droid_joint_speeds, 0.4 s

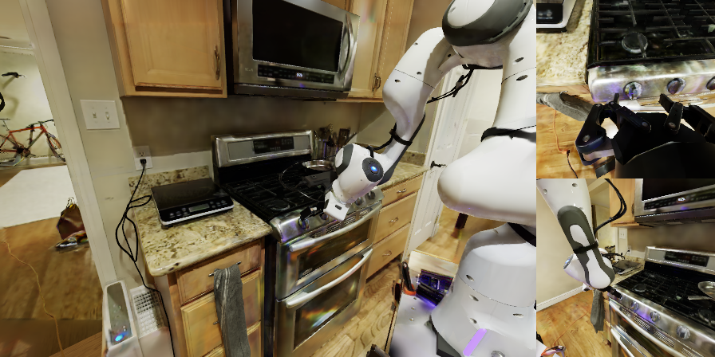R joints -76 19 50 -144 -157 160 -34, 473 -176 35, 62 -28 -73, -41 -91 0, 84. Camera 151 541 450, 56 -76 -32, -80 -60 1

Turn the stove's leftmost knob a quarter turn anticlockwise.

[-0.01, 0.01, 0.01, 0.00, 0.01, 0.00, -0.02, 0.00]
